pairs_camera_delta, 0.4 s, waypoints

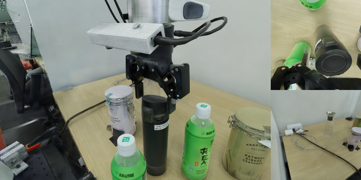R 42 32 362, 6 89 45, -69 -29 67, 88. Camera 404, -5 -89 -45

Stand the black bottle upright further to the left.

position x=+4 y=+20 z=+14 rotation rx=+0.4 ry=+0.0 rz=+0.6
